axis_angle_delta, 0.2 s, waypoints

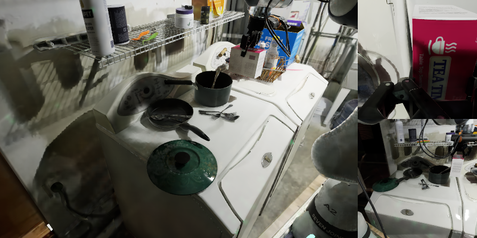R 599 -321 229, 12 2 -99, -15 99 0, 57. Camera 14 523 541, 65 -49 -58, -60 -80 1

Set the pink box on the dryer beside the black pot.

position: 0.7 -1.1 -4.1; rotation: -0.98 0.22 -0.01 5.9; gripper: 1.6
